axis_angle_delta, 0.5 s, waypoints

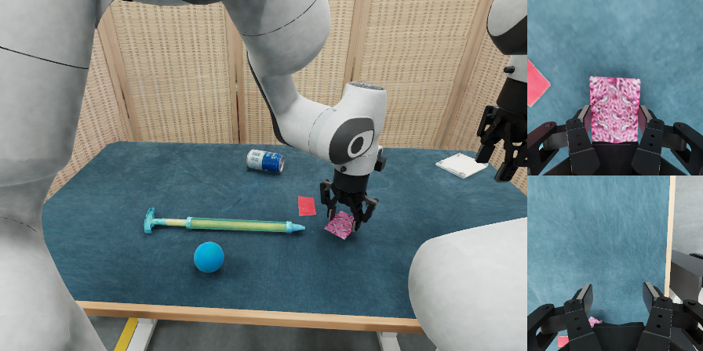R 323 -411 260, 0 1 -100, -100 3 0, 56. L 399 -182 51, -1 -1 -100, -62 -79 2, 52. Camera -156 -5 542, 84 3 -55, 3 -100 0

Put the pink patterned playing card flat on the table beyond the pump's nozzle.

right position: -0.6 -0.5 0.4; rotation: -0.69 0.23 0.69 0.9; gripper: 5.6
left position: 0.7 -0.8 -2.4; rotation: 0.73 -0.65 -0.20 1.2; gripper: 1.2
